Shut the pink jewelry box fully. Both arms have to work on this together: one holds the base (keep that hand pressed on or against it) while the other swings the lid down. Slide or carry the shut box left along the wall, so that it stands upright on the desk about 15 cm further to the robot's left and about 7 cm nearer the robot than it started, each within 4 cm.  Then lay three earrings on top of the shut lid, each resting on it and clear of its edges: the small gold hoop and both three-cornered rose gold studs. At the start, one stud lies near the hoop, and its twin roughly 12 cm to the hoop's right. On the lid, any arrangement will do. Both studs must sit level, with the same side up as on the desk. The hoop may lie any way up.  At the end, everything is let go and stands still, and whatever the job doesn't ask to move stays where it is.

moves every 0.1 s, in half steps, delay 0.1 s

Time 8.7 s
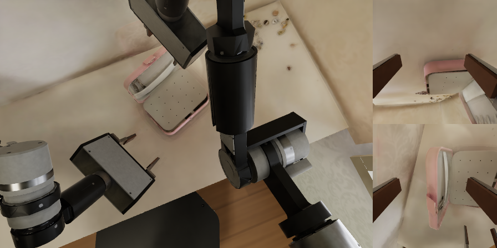C579 R480619311483596520565527429073e519611249 L467647259525588540430488570064e380623257

R499506502e521504512 L500512525500500500474
R500508500500500500494e528504516 L501514523500500500487e491520488
R503506502500502500495 L501514523500500500494e493522484
R501506503 L502514522
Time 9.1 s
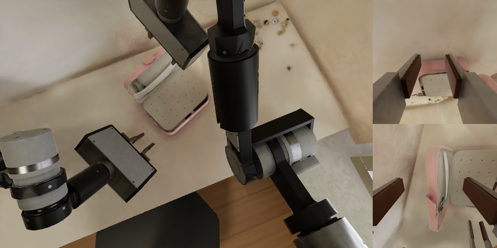C579 R480620311482596520565527429066e522612250 L467650264525588541430487571028e378624257

R501506503500500500494 L501512523
R502506501498500499495e521502512 L499512522
R500506500e526502515 L498514524e493518487
R503506504500502500494 L500514525e495520484
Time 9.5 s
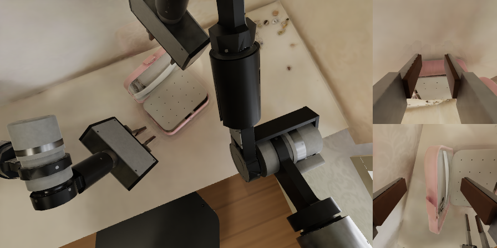C579 R480621311482596520565526429061e524612251 L467653269525588541430488571026e376626256

R501506503500502500494 L502514522
R500506500 L501514523
R498516503500500500491 L505510516
R495524504500500500491e521512503 L509504509
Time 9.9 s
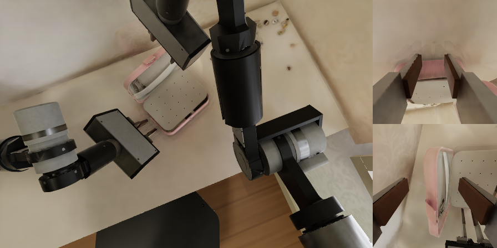C579 R480623312483596520565526428054e525613252 L468656274525588540430488570026e375628255

R497516501e523508508 L504502505e509514484
R500516504500502500491 L503500504e508516482
R497522505500500500491 L504500500
R506516494503500502500 L503500502
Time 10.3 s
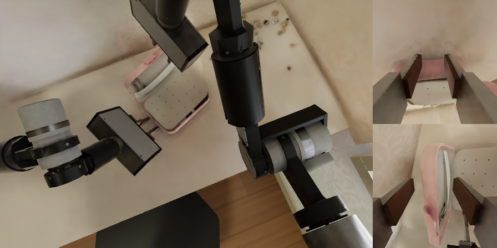C579 R479627313482596520564527428042e529615252 L469656276525588540430488570026e376630253

R514508487508500507500
R518504485508500507500e532532493
R520500481506500506500e534526496
R519498483506502506500 L502500501e506510490
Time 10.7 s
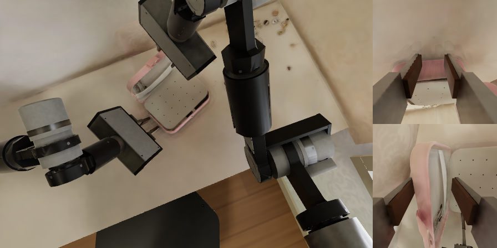C579 R482628310478595525564533430040e532621250 L469656276525588540430488570026e377630252

R517500482506502506500 Le507510488
R520502481504500505500 L500500500
R518502485504500505500
R516506484506500506500e530524492 L501500503
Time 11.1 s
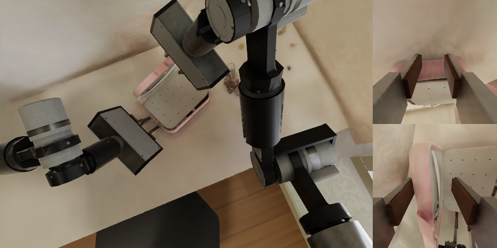C579 R486628306475592529562538431040e537627247 L469656276525588540430488571026e377631252

R517510482506500506500e535528490
R517510486505502503500
R515512485504502505500 L502500501
R516514484506500506500
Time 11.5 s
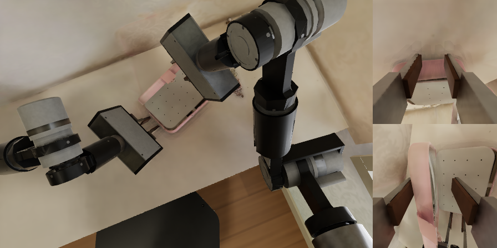C579 R489629302471590533560543433040e542632244 L469656276525588540430488570026e377631251

R514512487504500505500
R514514487504500505500 Le505506491
R515518485506500506500e535530478 L502500501e505506491
R511516488506500506500e535524483
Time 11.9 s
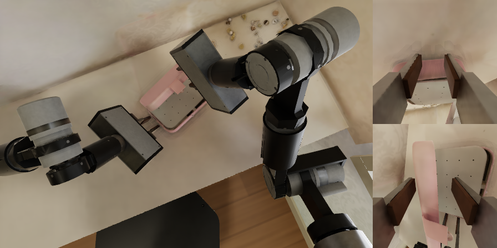C579 R492632299467587536558549435040e546638239 L469656276525588540430488570026e378631251

R513518489507500504500 L502500501
R514522487506500506500
R510518490
R510518490504502505500 L501500503
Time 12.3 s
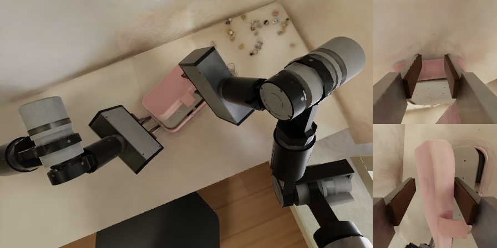C579 R495635297464584540557554438040e552643235 L470656276525588540430488570026e378631250

R510522490508502507500
R510522490
R509520491504500505500
R508522493508500507500 L502500501
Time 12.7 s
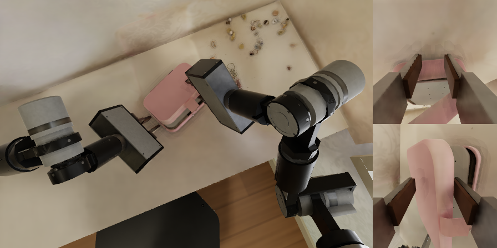C579 R497640295461581544554559440040e556649227 L470656277525588540430488570026e378632250

R508522493
R510520490
R512520486 L502500501
R510514490
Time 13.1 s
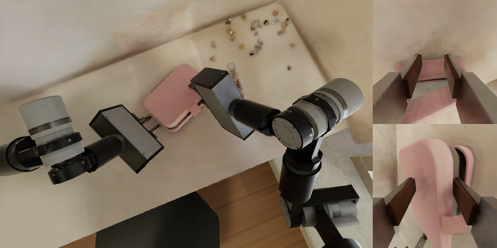C579 R499644293459579546553562441040e559653221 L470656277525588540430488570026e378632250

R510512490 L502500501
R514512487498500499500
R509508491
R508500493497500496505 L501500503
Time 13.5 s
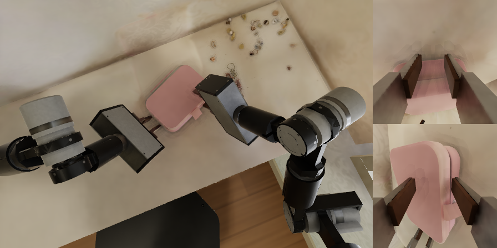C579 R501647291460579546553561441040e561654218 L470656277525588540430488570026e378631250

R511498488494500494505
R507490495492500493508 L502500501
R503484499492500493506
R500486500496500495500
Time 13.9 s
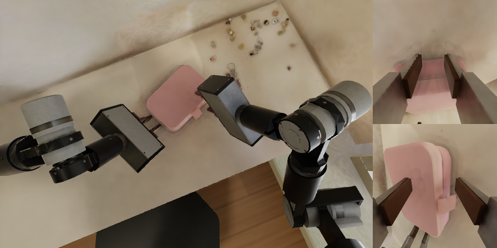C579 R503646289463583541556555438049e560652222 L470656277525588540430488570026e378631250

R500482500492500493512 L496494495500502500514
R500476500488500489512 L488488489500502500514
R498482503494500494500 L492492493
R498484503496502495511 L495488497500500500534
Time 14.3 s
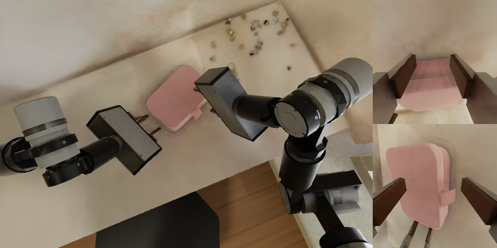C579 R503642289468588535559547435063e557647231 L469655276526588540431488571040e378631251

R500480500491502492511 L494478494500500500534
R496478503492500493500 L496478495500500500512
R498488503e500484521 L499488497
Re508496507
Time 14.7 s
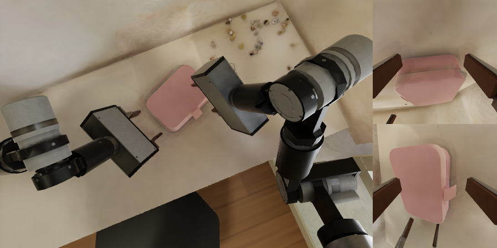C579 R503638289473591531561541432073e554642236 L468651275525588540431487571074e378630252

hold
hold
hold
L485494510497492498500e495500502
L448476535492470493500e484502505
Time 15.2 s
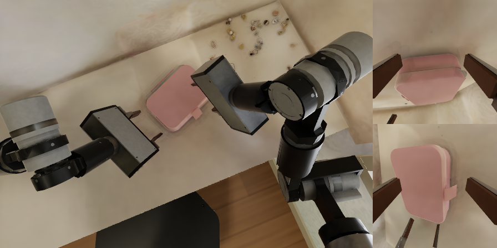C579 R503638289473591531561541432073e555642237 L467651275525588540430488570074e378630252

L404458561488444489500e468504507
L367448574484426484500e457504510
L342444574484416480500e448504510
L331448561482412479500e446502511
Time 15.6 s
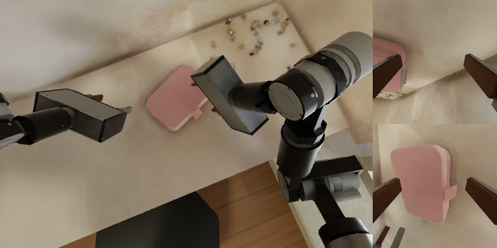C579 R503638289473591531561541432073e555642237 L443641288515590540405502531074e371630254

L341458542483420481500e451500509
L372468527487436486500e459500507
L424482512493462492500e475500504
L473494503497488496500e490500501
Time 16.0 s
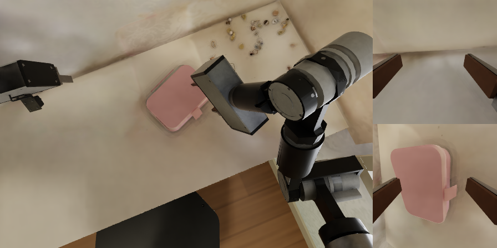C579 R503638289473591531561541432073e555642237 L413633296506593536404515476074e362630255

hold
hold
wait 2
R504504509495510502500e493498501
R513514526480536503500e475492504
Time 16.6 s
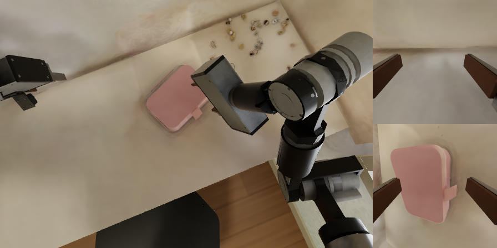C579 R503638290473591530560541431073e554641238 L411632297506593535405516473074e361630255

R522528538465562505500e454482509
R523540536455574502500e445478508
R517546519453572499500e442474509
R510542503459560495500e451478505
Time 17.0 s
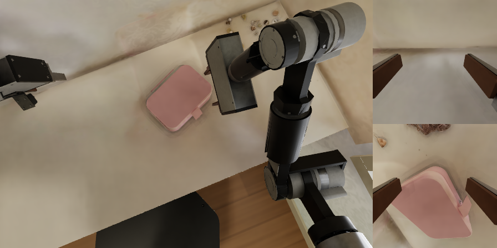C579 R508645296482597517524521405073e546638239 L411632297506593535405516473074e361630255

R502526497474536497500e469484503
R498508499491512500500e487494502
hold
hold
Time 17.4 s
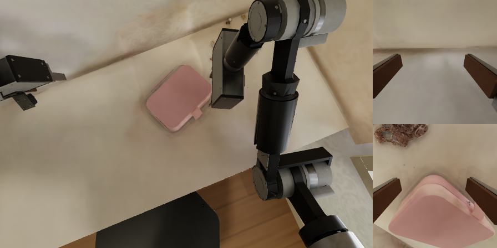C579 R509651297486599501495501400073e539635239 L411632297506593535405516473074e361630255

hold
hold
R496510500500500500492
R491522500500500500492
R494518499
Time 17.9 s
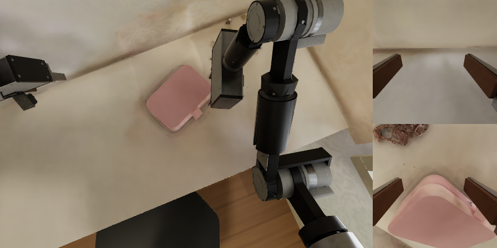C579 R509652297486599502495501400068e539636239 L411632297506593535405516473074e361630255

R489514499
R484516500e512504502
R483510497e515502506
R486502497
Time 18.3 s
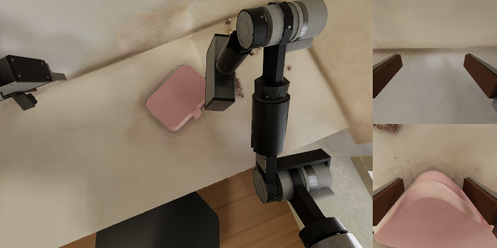C579 R506655296486599501495501400067e539637238 L411632297506593535405516473074e361630255

R481500494
R476500489
R475500488
R475500488e503500502
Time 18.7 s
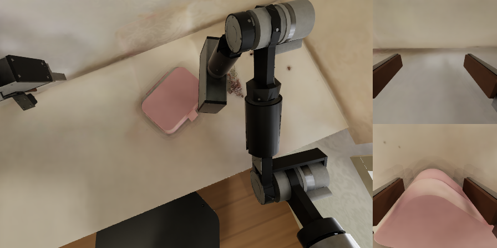C579 R501655295486599502495501400067e538637237 L411632297506593535405516473074e361630255

R484500491e515502506
R486502492
R478502490499500502500
R475500488
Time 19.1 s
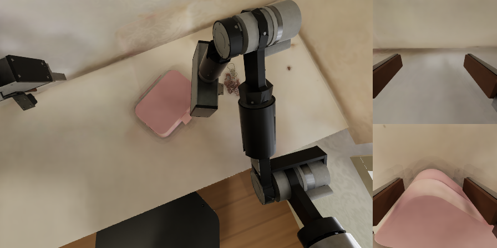C579 R497655293486599501495501400067e538637237 L411632297506593535405516473074e361630255

R475500488
R476500489e507502504
R477500487501498503500e511502504
R479500488
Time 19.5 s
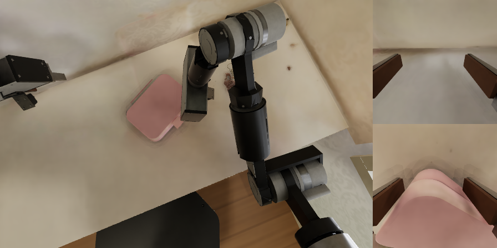C579 R492655290485599501495500400067e537637237 L411632297506593535405516473074e361630255

R475500488
R475500488
R477502487e504500505
R477502487e508500507
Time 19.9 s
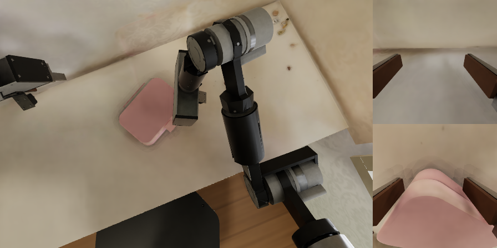C579 R486655288484599501495501400067e534637236 L411632297506593535405516473074e361630255

R478500490
R475500488499500502500
R475500488
R476500489e506498506
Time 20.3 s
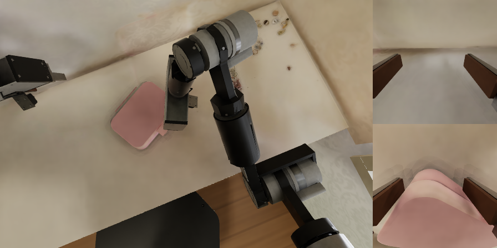C579 R481655285484599501495500400067e534637236 L411632297506593535405516473074e361630255

R477500487e509498508
R479500488502500501500
R475500488
R475500488
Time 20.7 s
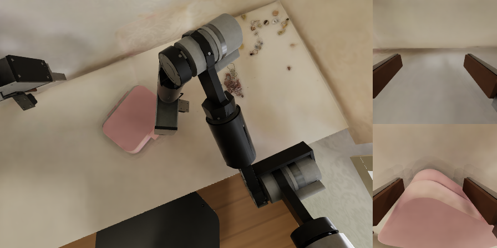C579 R476655283483599502495501400067e533636236 L411632297506593535405516473074e361630255

R476500489e505496507
R477502487e509496512
R479500488499500502500
R476500489
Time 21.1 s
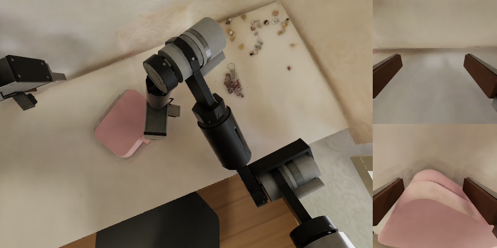C579 R470656280483598501495501400067e533635237 L411632297506593535405516473074e361630255

R476500489
R477500487e502496508
R486500492e515496515
R507498499502500501493
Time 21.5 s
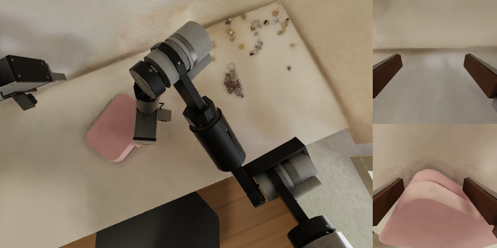C579 R465656277482598501495500400067e531635237 L411632297506593535405516473074e361630255

R516494500502500501493
R516494500
R516494500e522496517
R513494501e524496518
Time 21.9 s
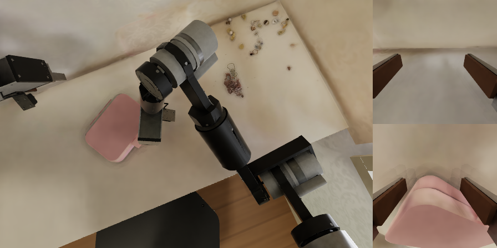C579 R468654277481598501495500400061e534635238 L411632297506593535405516473074e361630255

R517490503500500500465
R519484499500500500465
R519480499500500500487
R518480501
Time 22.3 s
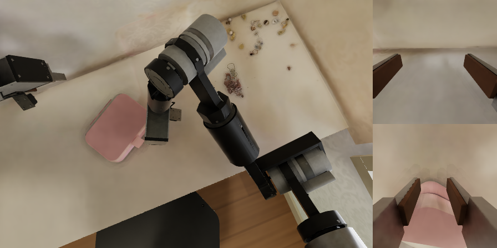C579 R472652277481598501495500400028e538634241 L411632297506593535405516473074e361630255

R515484502
R507492499e514494512
Re511496509
hold
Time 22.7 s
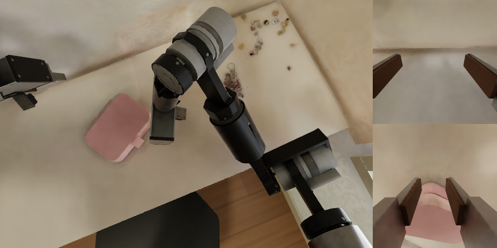C579 R474649277481598501495500400027e540633243 L411632297506593535405516473074e361630255

hold
hold
R501502503e502500501
R503502506501496498500e501498503
R507502513502490497500e503496504
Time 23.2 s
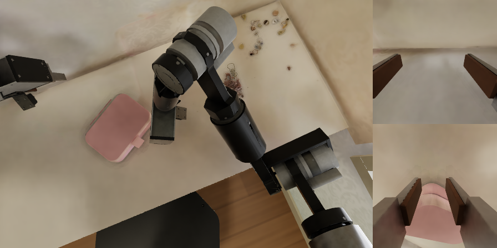C579 R475649277481598501496501400027e540633243 L411632297506593535405516473074e361630255

R510502519504486497500e505496507
R512504523504482497500e508496507
R515506527504478497500e507494508
R519504531505476496500e509492509
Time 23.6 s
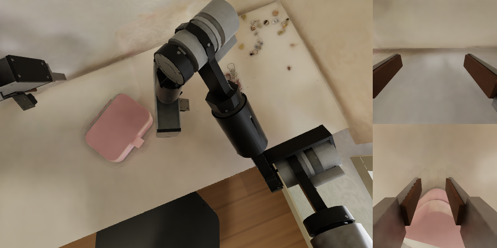C579 R477650281483599502506503400027e541632245 L411632297506593535405516473074e361630255

R522504535505474496500e509490512
R522506538505470496500e511490513
R528506541506468494500e511488513
R528506543506468494500e512488516
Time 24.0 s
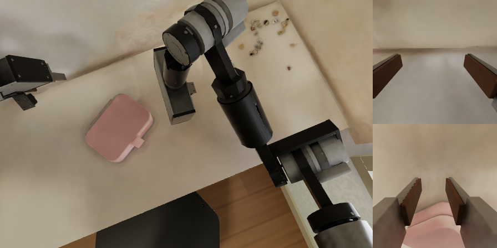C579 R482651290487599502531506405027e543630248 L411632297506593535405516473074e361630255

R528506543505466496500e512486516
R533504544503464495500e512486516
R536504543504462493500e512484516
R534504542504462493500e513486514
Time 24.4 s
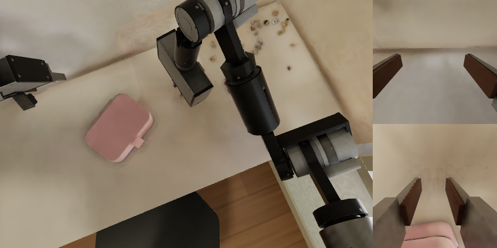C579 R489653299490599502557508418027e546627251 L411632297506593535405516473074e361630255

R535504540503464495500e513486514
R537504541503464495500e513486514
R538504539501464494500e513484514
R535504536500466496500e513484514
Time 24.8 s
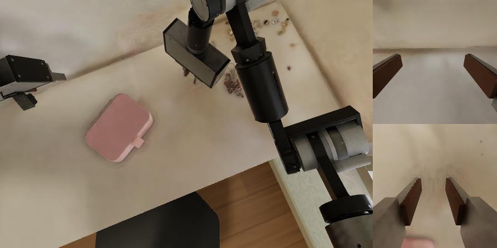C579 R496654308494600502578506438027e548624254 L411632297506593535405516473074e361630255

R534502533500466496500e511486513
R533502530500468496500e509486512
R531502527500472496500e510488510
R528500523499474497500e509488509
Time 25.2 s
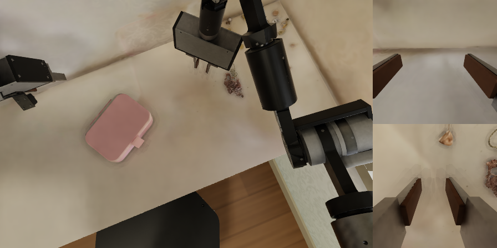C579 R504654315497600502592503460027e551621257 L411632297506593535405516473074e361630255

R523500520499478497500e507490508
R520502518499482497500e505492507
R517500514499484497500e504494505
R511500509501488498500e505496503
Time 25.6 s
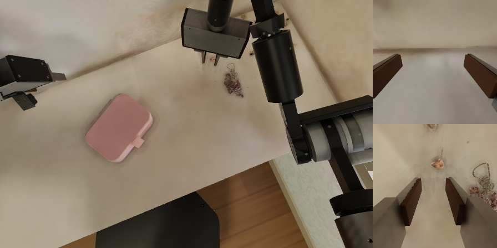C579 R509655319499600501597501476027e552618259 L411632297506593535405516473074e361630255

R506500506e503498502
Re500498500
hold
hold
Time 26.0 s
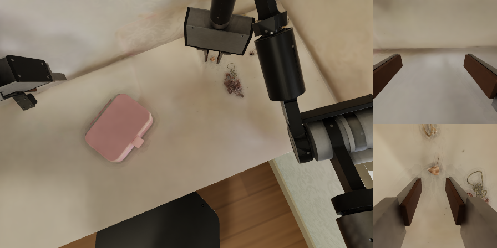C579 R510655321500600501598501480027e552618259 L411632297506593535405516473074e361630255

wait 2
R500506504500516500500
R501510510500532500500
R501510510499534502500
R500510512499534502500
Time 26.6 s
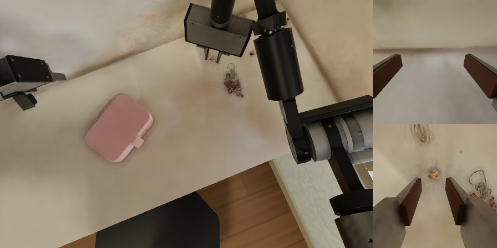C579 R510656322500600501594501465027e551618259 L411632297506593535405516473074e361630255

R501514507498520499500
R500518500e485510489
R501514498e488512489
R497508496
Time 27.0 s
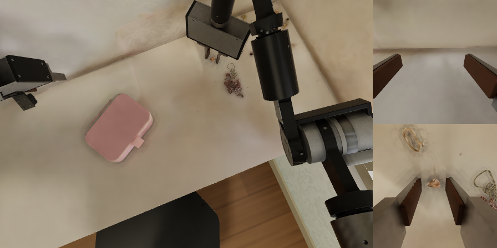C579 R511659323500600501589500453027e549619258 L411632297506593535405516473074e361630255

R498504499500500500495
R500502500500500500495
R500500500500500500495
R500500500500500500495
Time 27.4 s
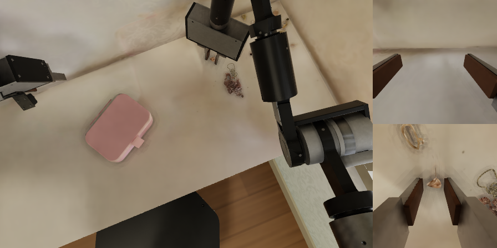C579 R510660323500600501589500454022e549619257 L411632297506593535405516473074e361630255

R500500500500500500495
R500500500500500500495
R500500500500500500495
R500500500500500500495
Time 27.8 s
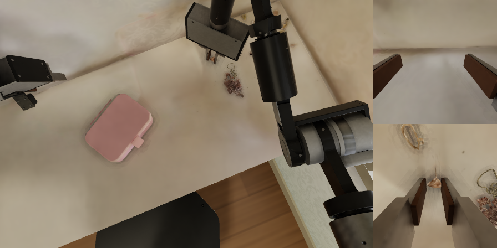C579 R510660323500600501589500454015e549619257 L411632297506593535405516473074e361630255

R500500500500500500495
R500500500500500500495
R500500500500500500495
R500500500500500500508
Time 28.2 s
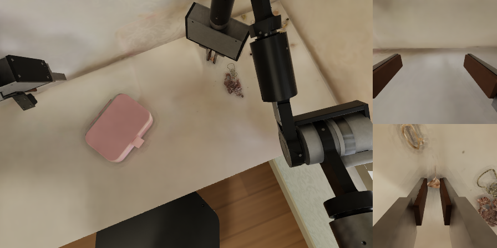C579 R510660323500600501589500454013e549619257 L411632297506593535405516473074e361630255

R500492500
R500484500
R499476502
R499472502
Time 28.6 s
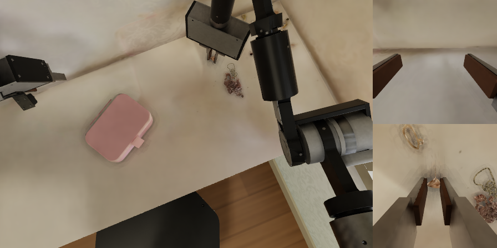C579 R511657323500600500589500454014e549618258 L411632297506593535405516473074e361630255

R499472502
R499472502
R500478500e488494500
R500490500e489500496
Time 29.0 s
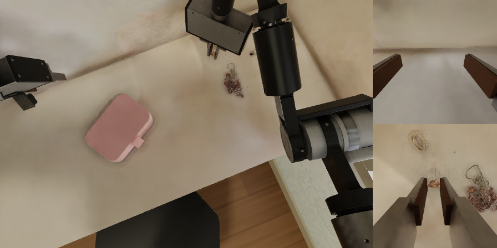C579 R511652323500600500589500454014e548616259 L411632297506593535405516473074e361630255

hold
hold
hold
R459496484501486503500e484502496
R361486438503454506500e442502481
